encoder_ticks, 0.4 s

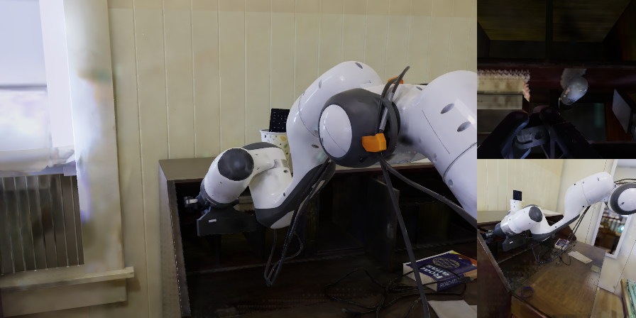R joints 9 48 -3 -74 -91 174 97, 880 164 24, 84 -2 -54, 2 100 0, 53. Camera -225 436 394, 93 -31 -20, -31 -95 0
2149,2592,2018,1208,1016,4023,3156,53

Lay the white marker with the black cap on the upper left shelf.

2186,2444,1985,1030,885,4016,3311,53
